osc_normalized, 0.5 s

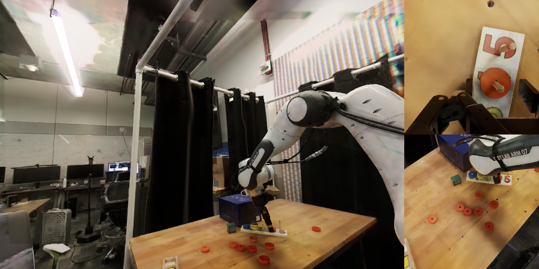R 574 -126 26, -17 -23 -96, -80 61 -1, 54. Camera -84 503 379, 90 -40 14, -40 -92 -5

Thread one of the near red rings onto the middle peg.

[-0.174, 0.201, 0.287, 0.132, -0.125, -0.110, -0.30]
